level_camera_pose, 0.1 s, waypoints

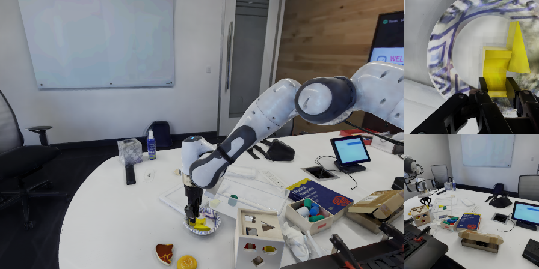R -13 638 749, 4 100 -2, -34 -1 -94, 29. Camera 681, 1 35 94, 100 -3 0
R497660437504600498466499406029

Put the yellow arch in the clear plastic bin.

R504642437504600498465500406001
